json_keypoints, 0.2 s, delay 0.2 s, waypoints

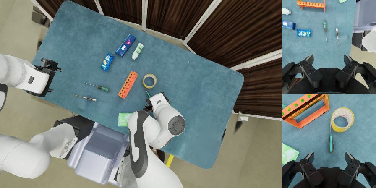R 417 -204 110, 15 22 -96, 76 -65 -3, 85. L 337 253 324, 3 1 -100, -100 1 -3, 85. Camera 399 -120 888, 5 1 -100, 39 -92 1
{"right": {"points": [398.4, -230.3, 225.4, 376.8, -169.4, 111.5, 456.4, -237.8, 108.2]}, "left": {"points": [333.2, 251.7, 443.5, 284.9, 253.2, 321.7, 389.7, 252.0, 325.3]}}

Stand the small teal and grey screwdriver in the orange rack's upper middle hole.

{"right": {"points": [401.1, -232.2, 218.4, 378.6, -174.7, 102.8, 461.1, -239.6, 102.2]}}
